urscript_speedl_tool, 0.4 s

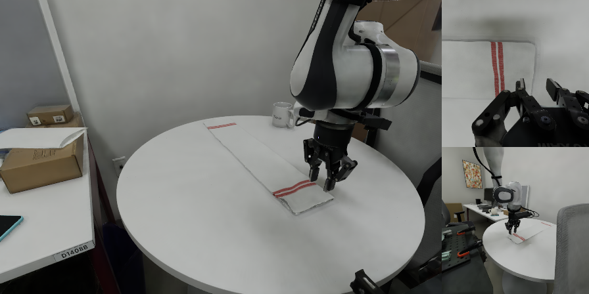R 241 345 463, 0 100 -1, 41 -1 -91, 43. Camera 421, 0 47 88, 100 1 0

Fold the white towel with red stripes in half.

speedl(in_tool([0.000, -0.001, 0.060, 0.00, 0.00, 0.00]), a=5)
rq_move(132)
